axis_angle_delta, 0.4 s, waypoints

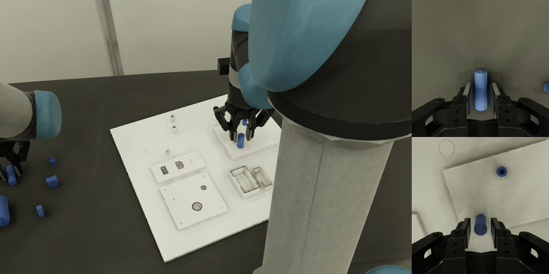R 467 -171 61, 0 0 -100, 0 -100 0, 26. L 477 347 24, 0 0 -100, 26 -97 0, 22. Camera -127 22 700, 68 -13 -72, -17 -98 1

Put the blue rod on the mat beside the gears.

right position: -0.1 0.0 -0.2; rotation: -0.06 0.57 0.82 0.1; gripper: 0.2
left position: 0.0 0.0 0.0; rotation: 0.43 0.20 0.88 0.1; gripper: 2.9
